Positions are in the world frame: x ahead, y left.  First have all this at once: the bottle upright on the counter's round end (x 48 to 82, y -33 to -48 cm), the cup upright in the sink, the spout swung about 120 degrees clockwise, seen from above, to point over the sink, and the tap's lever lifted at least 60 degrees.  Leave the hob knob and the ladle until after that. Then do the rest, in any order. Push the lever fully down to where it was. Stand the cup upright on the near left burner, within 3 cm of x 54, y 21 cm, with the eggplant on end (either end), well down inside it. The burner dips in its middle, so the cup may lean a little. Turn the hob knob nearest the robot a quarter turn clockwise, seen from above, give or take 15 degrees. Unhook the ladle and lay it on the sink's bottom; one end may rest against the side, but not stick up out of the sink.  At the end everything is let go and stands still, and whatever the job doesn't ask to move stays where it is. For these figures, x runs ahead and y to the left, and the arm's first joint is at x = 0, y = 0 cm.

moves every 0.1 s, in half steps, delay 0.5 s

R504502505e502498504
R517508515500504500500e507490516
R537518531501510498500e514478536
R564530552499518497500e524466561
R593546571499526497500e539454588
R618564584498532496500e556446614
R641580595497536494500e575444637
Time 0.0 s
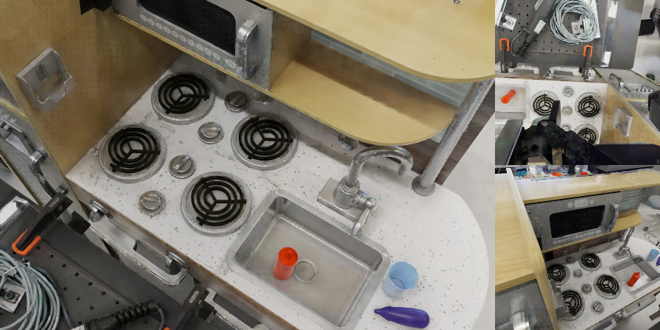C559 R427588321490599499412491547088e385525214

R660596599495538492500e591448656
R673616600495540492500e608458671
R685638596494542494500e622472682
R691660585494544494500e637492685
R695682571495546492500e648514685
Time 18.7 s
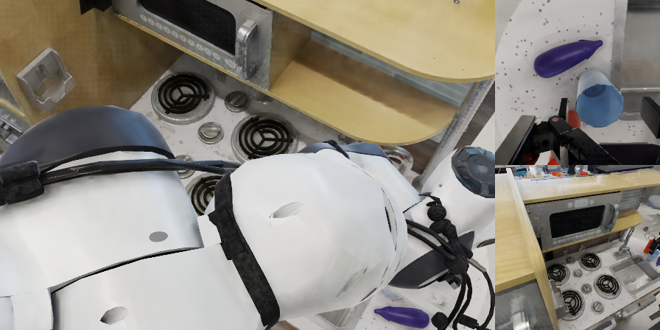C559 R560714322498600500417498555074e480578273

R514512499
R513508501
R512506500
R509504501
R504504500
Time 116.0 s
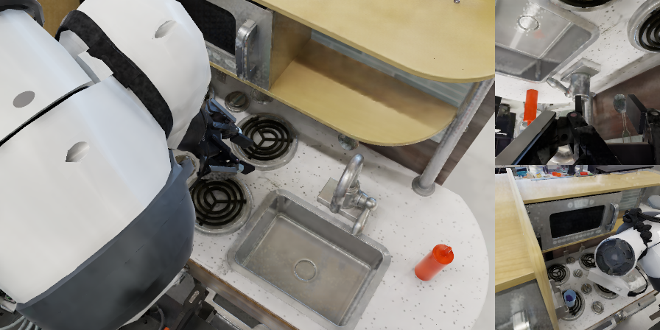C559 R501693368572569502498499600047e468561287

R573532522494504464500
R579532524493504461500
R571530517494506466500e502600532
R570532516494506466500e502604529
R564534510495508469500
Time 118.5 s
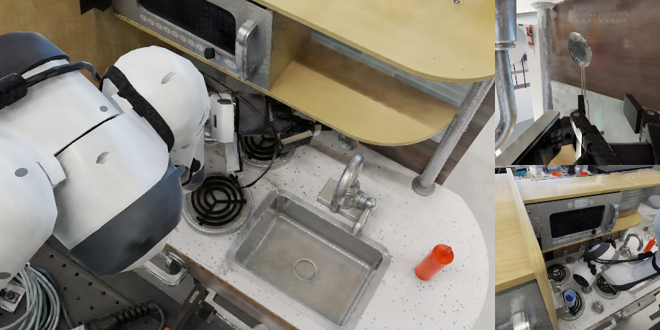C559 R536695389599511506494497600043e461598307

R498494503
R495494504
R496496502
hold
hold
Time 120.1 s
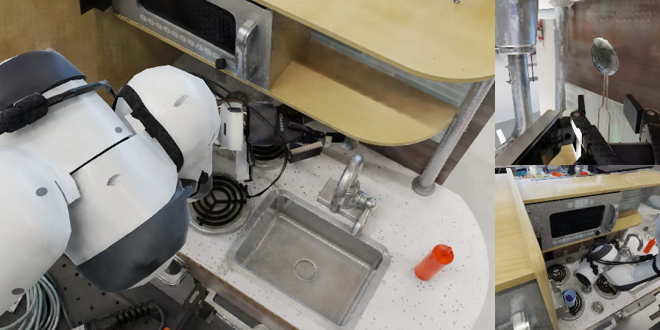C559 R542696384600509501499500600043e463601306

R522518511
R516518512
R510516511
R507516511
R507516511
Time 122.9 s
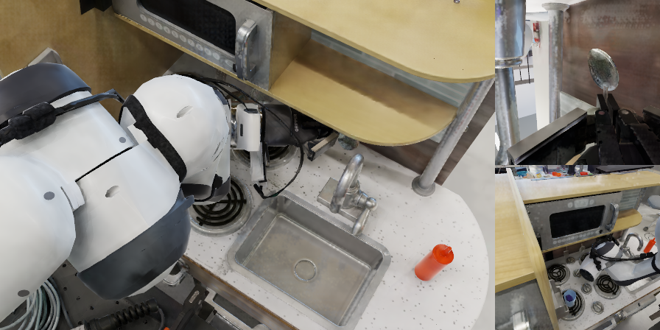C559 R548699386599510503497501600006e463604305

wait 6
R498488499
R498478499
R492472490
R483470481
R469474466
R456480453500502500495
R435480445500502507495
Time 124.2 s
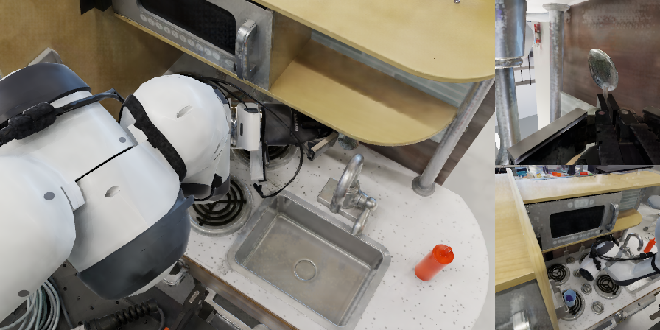C559 R547699386599511503497500600005e463603305

R420480443500502516495
R426474452500502516495
R424466452499502521495
R419462452501502526495
R426466456502500524495e527420451
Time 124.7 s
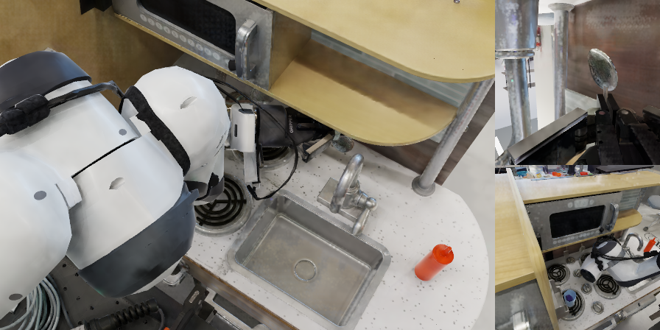C559 R543698382599514503497500600005e465597304

R421468458502500529495e527422442
R417474456501500533495
R427478459499500530495
R429476463497498528495
R438478468496496526495
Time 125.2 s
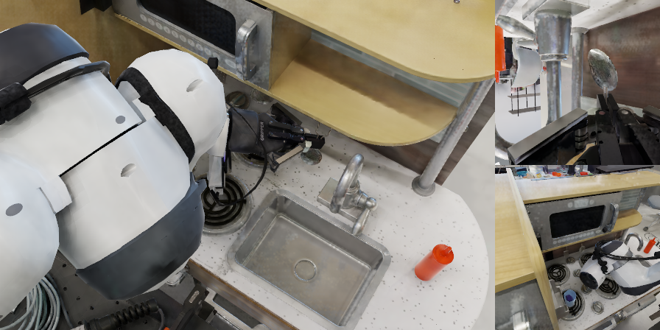C559 R528697376595531501499500600005e468586298

R445478472496496523495
R455478474498496520495
R470480480497498512495e508470467
R478482482497498510495e507476472
R480486486497498510495
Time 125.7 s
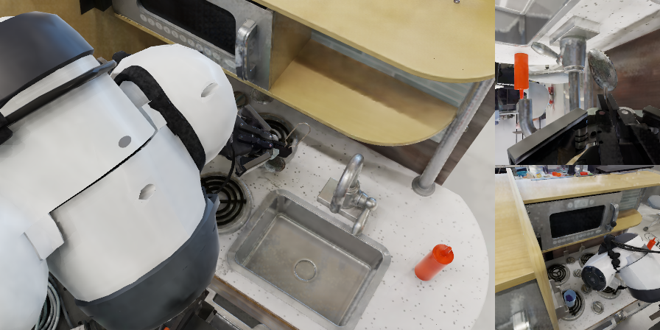C559 R513696370587550500501497600005e472576290

R484488488498498508495
R486486489496498507495
R487484490496498507495
R489482491496498507495
R492482493497498505495
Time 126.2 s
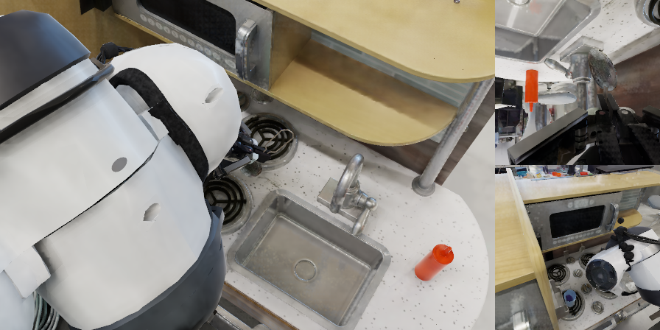C559 R505695367581559500502497600005e474572285

R499482495
R503484495
R506486497
R508486498
R508486498
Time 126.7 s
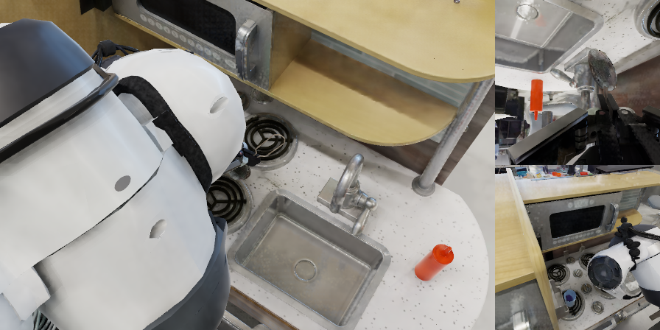C559 R501695366577564500502498600005e475571282

R505490499
R503494499
hold
hold
hold
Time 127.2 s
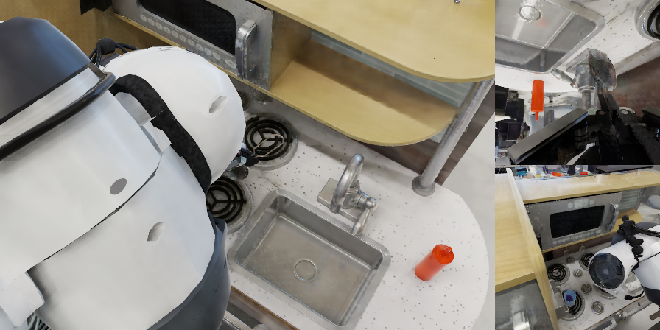C559 R501693365577564500501499600005e474569282

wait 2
R500508496499500502495e500502500
R496520484493500508495e500502500
R490540466486502515495e499500502
R483560446479504524495e499500502
R479572429472506535495e498496503
R474580422470506543495e494494506
R471578420471508548495e493492508
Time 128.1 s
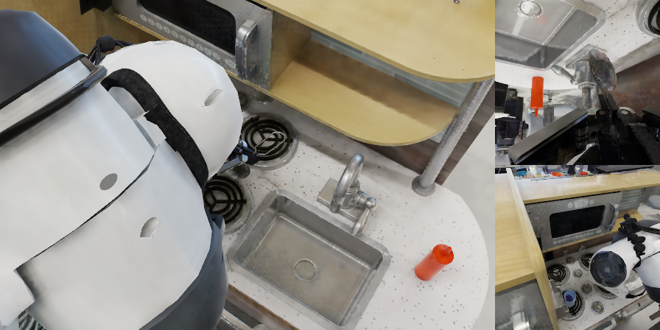C559 R501693365576565499501500600005e474568281

R468574425474510552495e491492511
R467566434480512553495e489492514
R471558450487514553500e488492516
R481546465495514551500e488492516
R495536481503516546500e489492514
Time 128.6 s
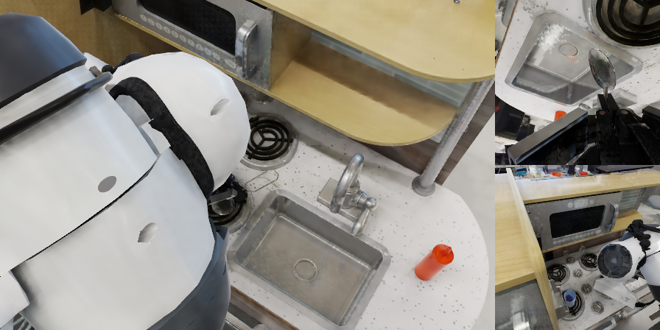C559 R495707350557581484503517598005e474567280

R510526494511518541498e490492513
R529518506517518534498e490494513
R546510513521518524498e490494513
R560504517523518516498e493494512
R567498516522516511498e493496512
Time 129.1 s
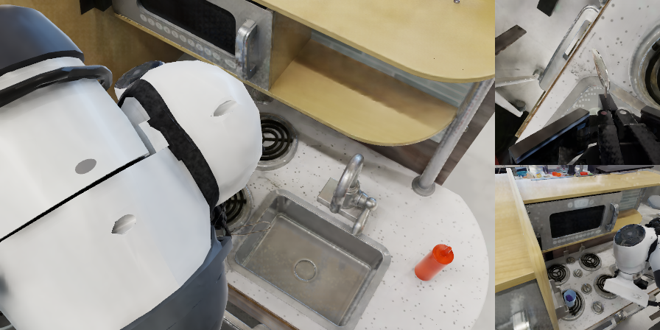C559 R488717339520595474506525597002e473565280

R568496515520514505498e493498512
R562498509515510502498e495500513
R548502505510508499498e495502513
R526508499e496506514
R505516496e498508515
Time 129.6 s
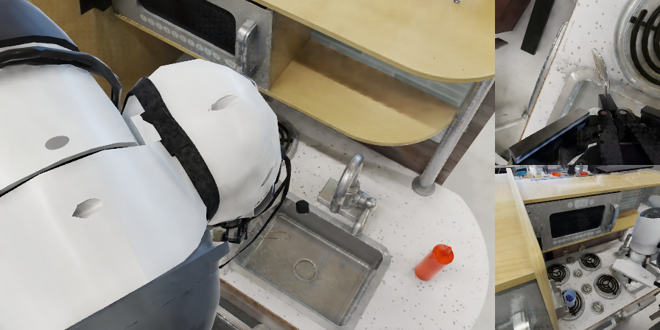C559 R498716343500600491517509598002e472562280

R490520494
R483524493494496503498
R483524490494496503498
R484524488494496503498
R484524488494496503498
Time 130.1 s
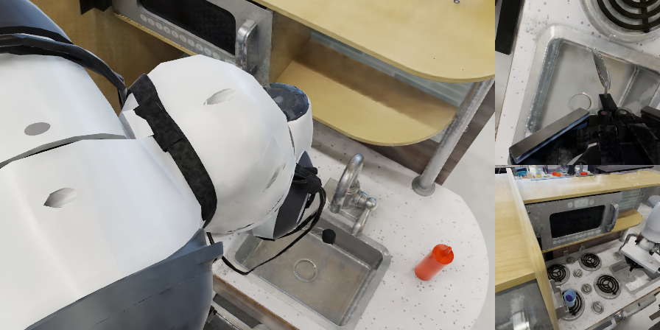C559 R510712345501600502525498597002e472561279

R483524490494498503498
R483520493
R488516493
R494510494
R500504496
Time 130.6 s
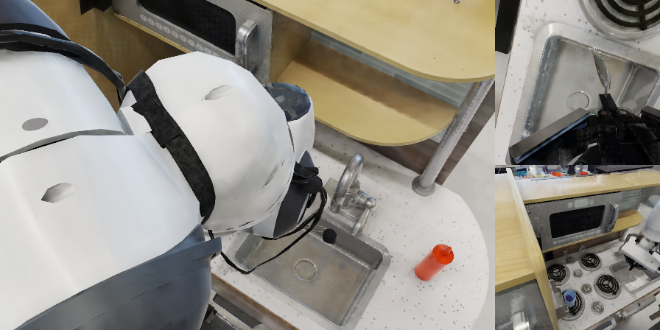C559 R510713345501600502524498597002e472561280

R504500498
R504498500
R504496500
R503498502
R503498502
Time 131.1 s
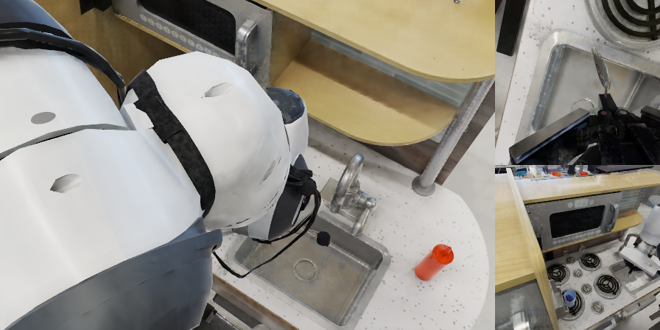C559 R508716344500600500523500597002e472562281

hold
hold
hold
hold
R506516497
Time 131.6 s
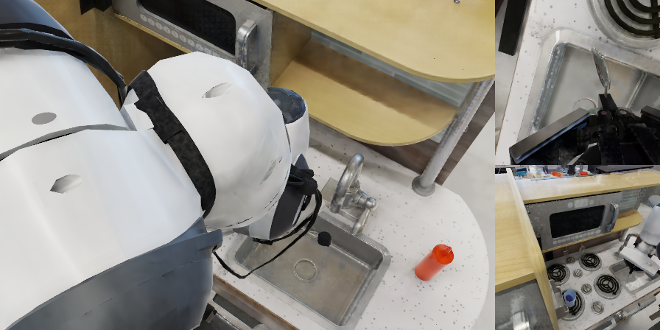C559 R508715344500600499523501597002e472563281

R518530492
R530556488
R541578482
R541584485
R536586491
R529580498
R523572504504496498498
R519562507505496496498
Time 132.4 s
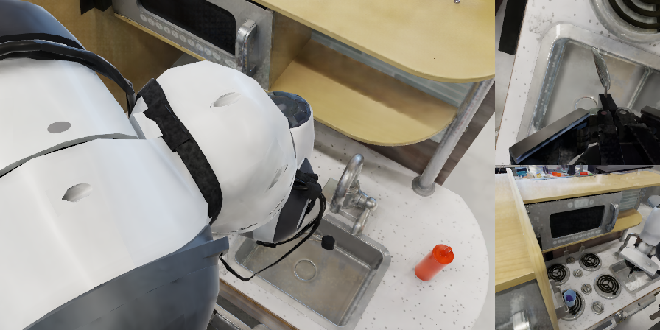C559 R511719342500600498525502597002e473566281

R518552508505496496498
R515534509506494494498
R515528509506494494498
R513526510506494494498
R511526509506494494498
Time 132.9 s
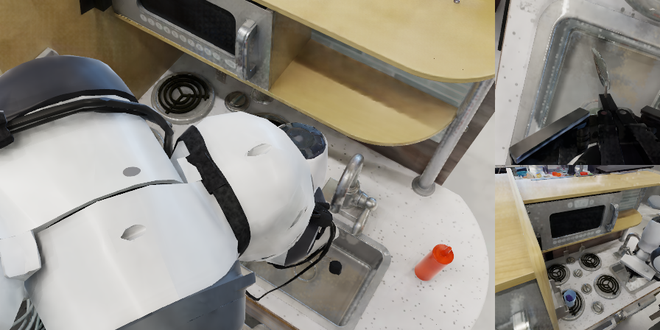C559 R514733339497600497526503597002e477577282

R511528509506494494498
R509530508504494493498
R510530506504494493498
R511522509504494493498
R511516509504494493498
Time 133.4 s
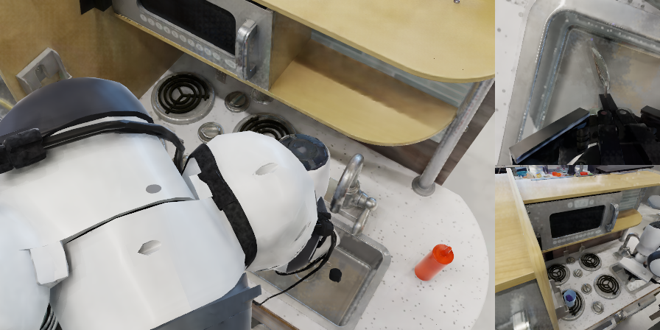C559 R515737340497600498526503597002e478582282

R511510509506494494498
R510508506504494493498
R510508506504494493498
R509508505504494493498
R506508506503496495498
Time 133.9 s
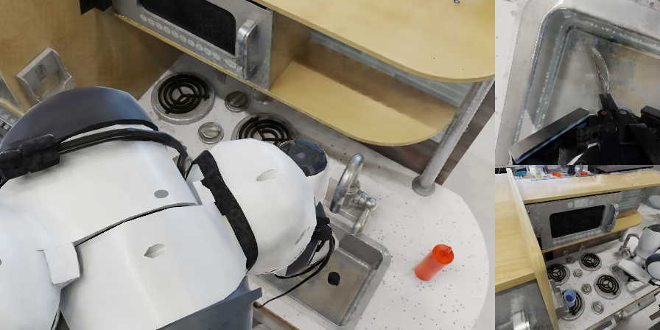C559 R515740340497600497526503597002e478585283

R502506504
R502504504
hold
hold
hold
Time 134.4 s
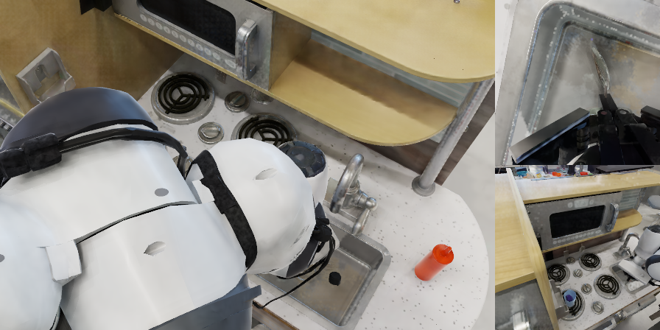C559 R516741340499600499524501597002e478585284

hold
R498500499500502500534
R498500499500502500534
R498500499500500500531
R500498500500500500522
